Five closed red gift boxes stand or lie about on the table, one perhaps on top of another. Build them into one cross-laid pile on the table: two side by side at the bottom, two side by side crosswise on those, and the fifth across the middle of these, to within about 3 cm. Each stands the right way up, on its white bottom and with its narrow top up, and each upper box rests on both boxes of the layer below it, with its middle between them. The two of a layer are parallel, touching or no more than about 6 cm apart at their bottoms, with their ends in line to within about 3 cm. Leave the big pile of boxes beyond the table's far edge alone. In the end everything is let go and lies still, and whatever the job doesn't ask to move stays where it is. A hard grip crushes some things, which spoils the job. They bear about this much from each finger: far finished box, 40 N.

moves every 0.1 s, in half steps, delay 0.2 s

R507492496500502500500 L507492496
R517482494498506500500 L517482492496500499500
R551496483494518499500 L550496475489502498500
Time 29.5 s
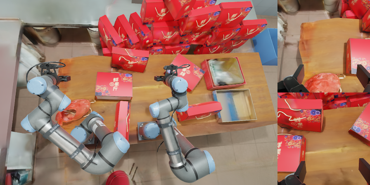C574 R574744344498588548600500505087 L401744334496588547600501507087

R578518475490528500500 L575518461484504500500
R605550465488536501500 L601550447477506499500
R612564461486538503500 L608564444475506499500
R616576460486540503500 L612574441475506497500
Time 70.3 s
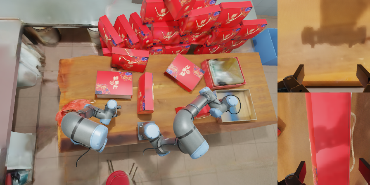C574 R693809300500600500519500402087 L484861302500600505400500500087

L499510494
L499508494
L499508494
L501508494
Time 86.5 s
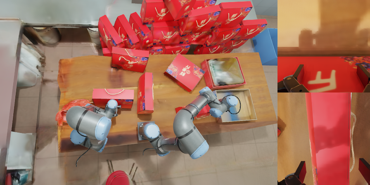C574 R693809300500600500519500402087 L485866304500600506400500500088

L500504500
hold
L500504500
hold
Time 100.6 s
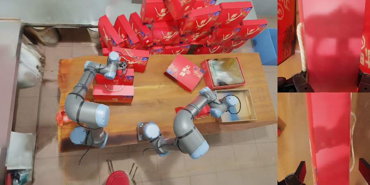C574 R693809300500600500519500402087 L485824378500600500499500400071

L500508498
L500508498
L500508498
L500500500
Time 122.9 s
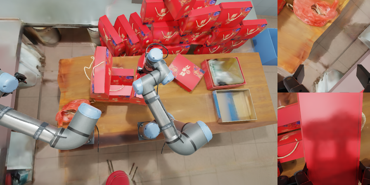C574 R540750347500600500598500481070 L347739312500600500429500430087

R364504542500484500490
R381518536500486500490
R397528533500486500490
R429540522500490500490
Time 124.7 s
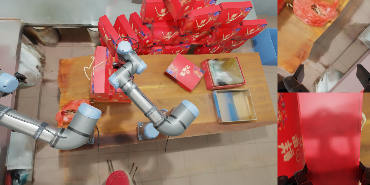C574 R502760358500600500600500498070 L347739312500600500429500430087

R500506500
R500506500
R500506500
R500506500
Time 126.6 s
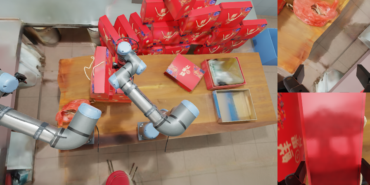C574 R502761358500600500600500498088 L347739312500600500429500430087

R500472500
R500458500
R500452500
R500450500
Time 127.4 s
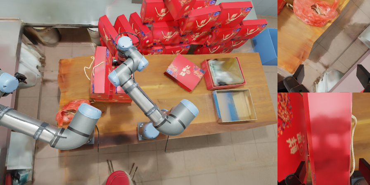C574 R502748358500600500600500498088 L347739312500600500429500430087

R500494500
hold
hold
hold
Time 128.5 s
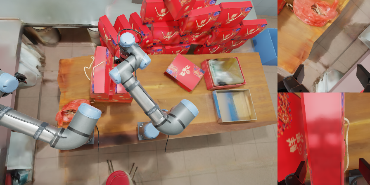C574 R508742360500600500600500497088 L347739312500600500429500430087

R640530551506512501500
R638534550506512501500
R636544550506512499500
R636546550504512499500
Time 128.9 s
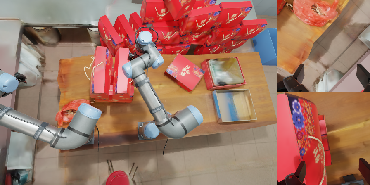C574 R531746369500600503599500489088 L347739312500600500429500430087

R634554551504512499500
R632558551504512499500
R628564550504512499500
R626566550504510499500
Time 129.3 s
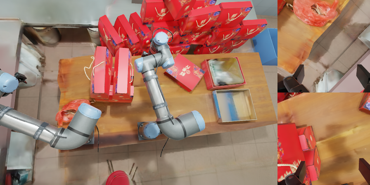C574 R556754378501600506598500482088 L347739312500600500429500430087

R624570551504510499500
R624574551504510499500
R622578551503510497500
R622578551503510497500
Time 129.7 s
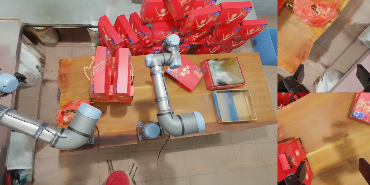C574 R582768389502600509597500474088 L347739312500600500429500430087

R620580552503510497500
R620580552504510499500
R620580552504510499500
R620578554504510499500
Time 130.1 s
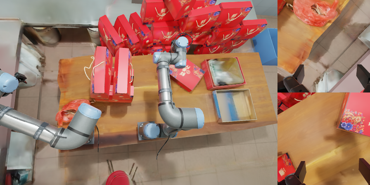C574 R601780397504599511595500469088 L347739312500600500429500430087

R618578554504510499500
R618578554504510499500
R620576554504510499500
R623576555503510497500
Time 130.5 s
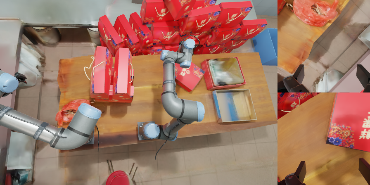C574 R623795407505599513593500463088 L347739312500600500429500430087

R623572557505510497500
R623570557505512497500
R625566557504512499500
R627564556504512499500
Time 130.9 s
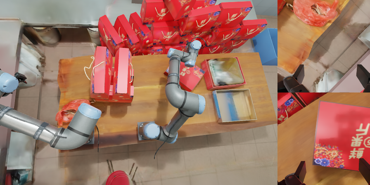C574 R645808417508599515590500457088 L347739312500600500429500430087

R627564556503512497500
R627564556505512497500
R625566557503512497500
R622568553503512497500
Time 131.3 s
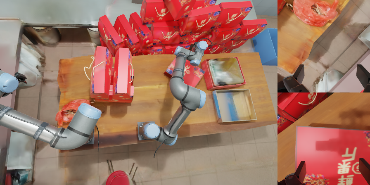C574 R668820427510598517587500450088 L347739312500600500429500430087

R602570545503510497500
R588568538503510497500
R561564526502506500500
R543558517
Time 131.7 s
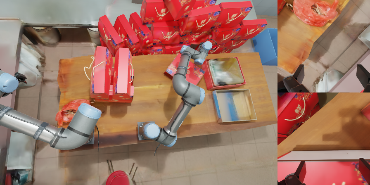C574 R688832437513597519583500444088 L347739312500600500429500430087

R520546506
R509532504500502500500
R502514502
R502506500
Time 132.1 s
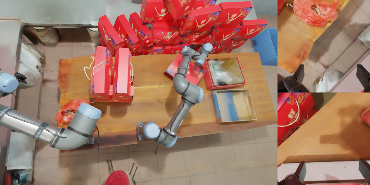C574 R696842440514597519582500442088 L347739312500600500429500430087

hold
hold
R500514498498500500500
R501526496495500503500
R501546494489498506500
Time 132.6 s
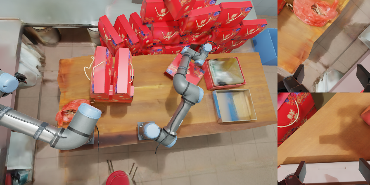C574 R696843440514597519581500442088 L347739312500600500429500430087

R498556492486498509500
R495564489484500512500
R494564489484500512500
R491554486486500511500
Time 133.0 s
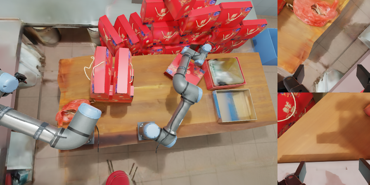C574 R696851438510599513582499442088 L347739312500600500429500430087

R488546482486500511500
R481528471488500509500
R478516466489500506500
R467506452493500506500
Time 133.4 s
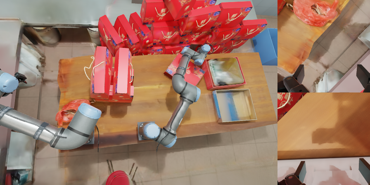C574 R694860436503600503582500442088 L347739312500600500429500430087

R459502443495500505500
R451502433495500503500
R451498437497500503500
R453496436497500503500
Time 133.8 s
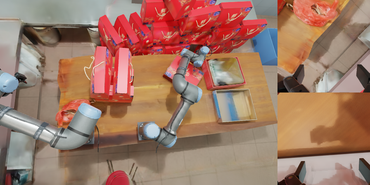C574 R688862427499600499582500442088 L347739312500600500429500430087

R453496436
R453496436496500501500
R451496437496500501500
R453496436497500503500
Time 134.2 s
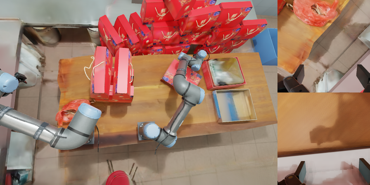C574 R679862415497600496582500442088 L347739312500600500429500430087

R453496435497500503500
R457494442
R459494445497500503500
R480480474500500500500
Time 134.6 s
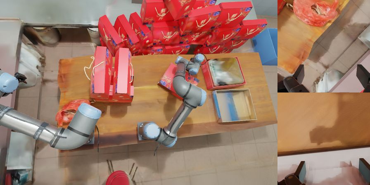C574 R671862403496600494582500442088 L347739312500600500429500430087

R497470497
R506450509505500497500
R503438505507500496500
R498430498507500494500
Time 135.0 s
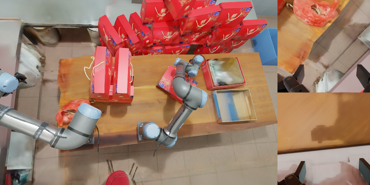C574 R667859398496600493582500442088 L347739312500600500429500430087

R497434497507500494500
R486456481505500497500
R477478468
R466498456502500498500
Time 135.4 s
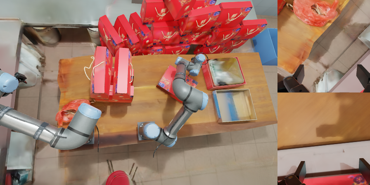C574 R667847398499600497582500442088 L347739312500600500429500430087

R465504454
R471506459503500497500
R477504468
R486500485
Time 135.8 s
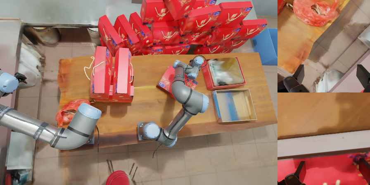C574 R661847389500600499582499442088 L347739312500600500429500430087

R495498495
R500496502
R500496502
hold
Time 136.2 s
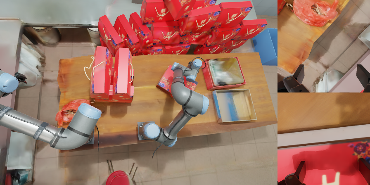C574 R660847387500600500582500442088 L347739312500600500429500430087

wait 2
R500500502
R500502502500498500500
R501502504500496500500
R501506504500494500500
R503508503
R502510502498494500500
R503508503
R500508502498494500500
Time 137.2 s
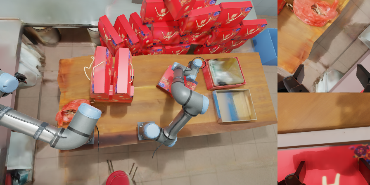C574 R660848388500600500583500445088 L347739312500600500429500430087

R500508502
R500508500
R500510500
R500510500
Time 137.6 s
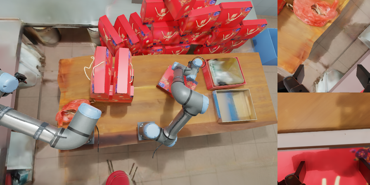C574 R660848389500600500585500447088 L347739312500600500429500430087

R500510500
R500510500
R500510500
R500510498
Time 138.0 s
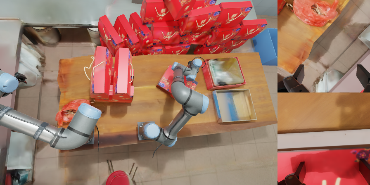C574 R660849389500600500585500447088 L347739312500600500429500430087

R500510498
R500510498
R500512498
R500500500
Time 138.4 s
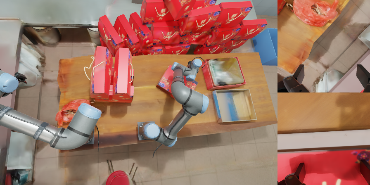C574 R660850389500600500585500447088 L347739312500600500429500430087

R500500500
hold
hold
hold
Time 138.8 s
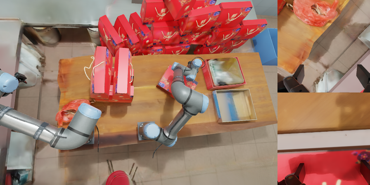C574 R660850389500600499585500447088 L347739312500600500429500430087

R500504500
R500508500502498500500
R500510500
R500512498
R498510498
R498510498
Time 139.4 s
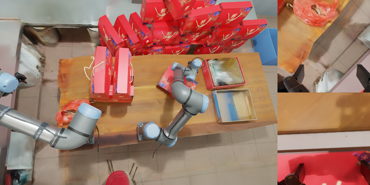C574 R661850389500600501585500448088 L347739312500600500429500430087

R500508500
R500508502
R503506505
R504506507
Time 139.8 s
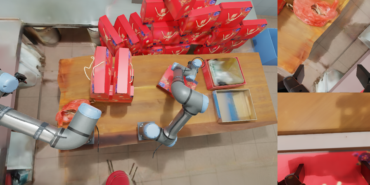C574 R661850390501600501585500448088 L347739312500600500429500430087

R506504511
R507504513
R509504514
R510504516497500503500
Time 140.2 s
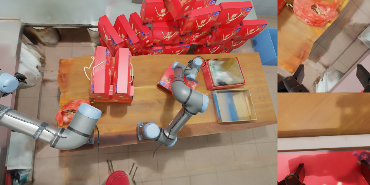C574 R662850392501600501585500448088 L347739312500600500429500430087

R510506516
R510506518
R508506517
R508508517
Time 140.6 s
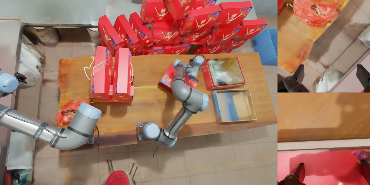C574 R665849395500600500585500448088 L347739312500600500429500430087

R508508517
R510508516
R511510520
R513510522497500503500
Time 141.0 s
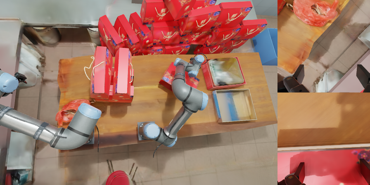C574 R667849399500600500585500448088 L347739312500600500429500430087

R512510518
R512512518
R513514520
R513514520
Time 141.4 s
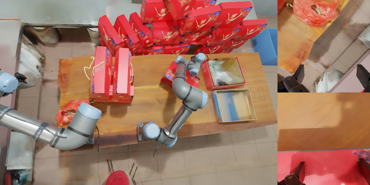C574 R669850403499600499585500448088 L347739312500600500429500430087

R510514518
R510516518496500501500
R510516516
R512518516
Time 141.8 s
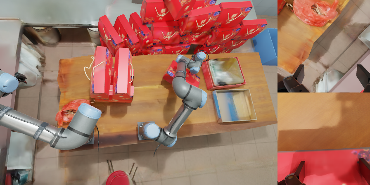C574 R672851407499600499585500448088 L347739312500600500429500430087

R512520518
R510520518
R509520514497500503500
R507520513
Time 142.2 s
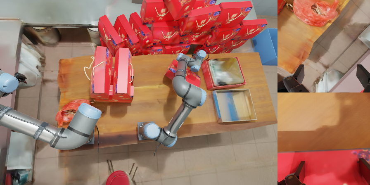C574 R674853411499600498585500448088 L347739312500600500429500430087

R509522512
R506518509
R504518507
R503520505
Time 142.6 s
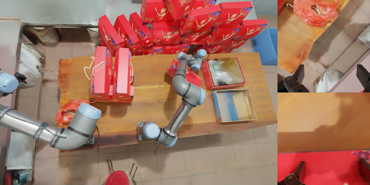C574 R676855415499600498585500448088 L347739312500600500429500430087

R503520505
R503520505
R503518503
R503518503
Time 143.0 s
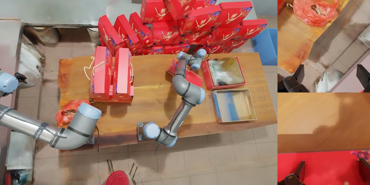C574 R677857417499600498585500448088 L347739312500600500429500430087

R503516503
R502516502
R502516502497500503500
R502514500
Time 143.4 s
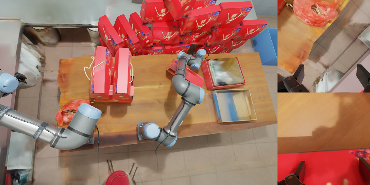C574 R678859418498600497585500448088 L347739312500600500429500430087

R502514502
R502512500
R502512502
R502512500
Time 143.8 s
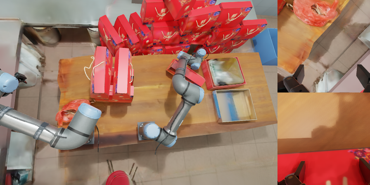C574 R678860418497600496585500448088 L347739312500600500429500430087

R502512500
R502512500
R502512502
R502512500
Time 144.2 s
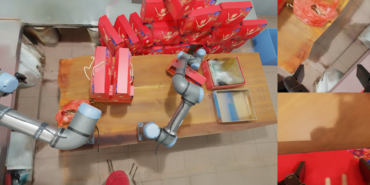C574 R678862419497600496585500448088 L347739312500600500429500430087

R502512500
R502510500
R502512502
R502510502
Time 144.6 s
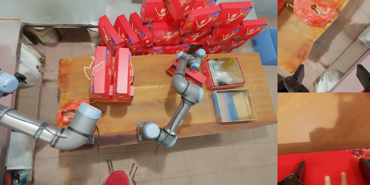C574 R679863419497600496585500448088 L347739312500600500429500430087

R502508500
R502506498
R502506498
R500508498
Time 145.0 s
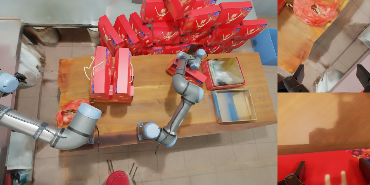C574 R679864420497600496585500448088 L347739312500600500429500430087

R500506498
R500506498
R500506498
R500506498
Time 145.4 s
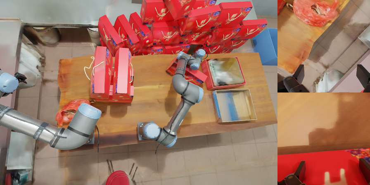C574 R679865420497600496585500448088 L347739312500600500429500430087

R500506498
R500506498
R500506498
R500504498
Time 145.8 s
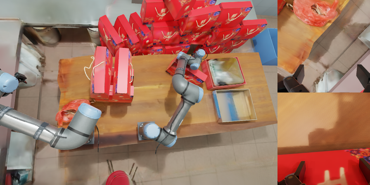C574 R679865420497600496585500448088 L347739312500600500429500430087

R500504498
R500504500
R500504500
R500504500
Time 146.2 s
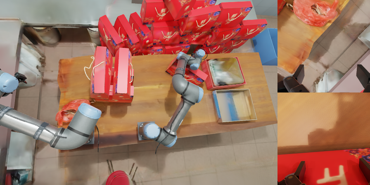C574 R679866419497600496585500448088 L347739312500600500429500430087

hold
R500504500
hold
R500504500
hold
R500504500
hold
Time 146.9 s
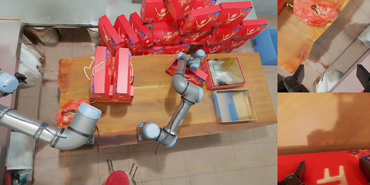C574 R679867419497600496585500448088 L347739312500600500429500430087

R500504500
hold
R497504495
R494506489496500501500
R485508477493500504500
R481506471489500506500
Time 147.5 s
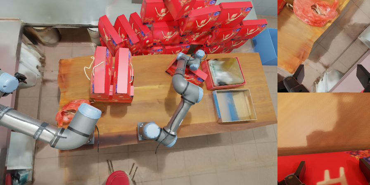C574 R679868419497600495585500448088 L347739312500600500429500430087

R473514461484500510500
R472514457478500513500
R473520459475500516500
R476522464471500519500
